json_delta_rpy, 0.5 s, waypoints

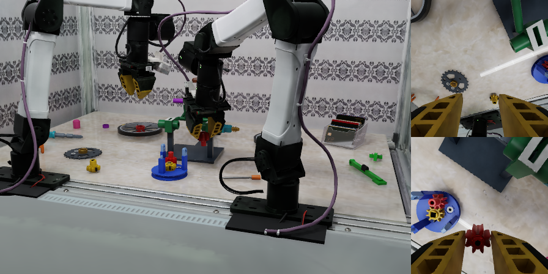R 191 -77 102, 23 16 -96, 60 -80 1, 27. L 268 141 178, 4 9 -100, -48 -87 -10, 38. Camera -865 -412 398, 92 29 -27, 30 -95 1

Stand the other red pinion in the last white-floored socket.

{"right": {"position": {"x": 3.3, "y": 10.6, "z": 7.2}, "rotation": {"roll": 2.6, "pitch": 0.0, "yaw": 1.0}, "grip": 0.00}, "left": {"position": {"x": -3.6, "y": 0.2, "z": 12.9}, "rotation": {"roll": -0.5, "pitch": -1.6, "yaw": 0.0}}}
